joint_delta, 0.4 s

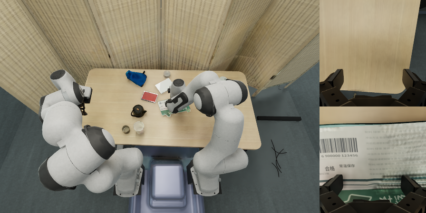R joints 5 26 12 -135 -16 162 -24, 478 -79 9, 3 1 -100, 18 -98 -1, 85. L joints 11 -19 24 -144 10 126 72, 348 496 258, 0 0 -100, -100 -1 0, 85. Camera -141 31 1173, 47 1 -88, -1 -100 -1

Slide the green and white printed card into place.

R560430505367491549584499
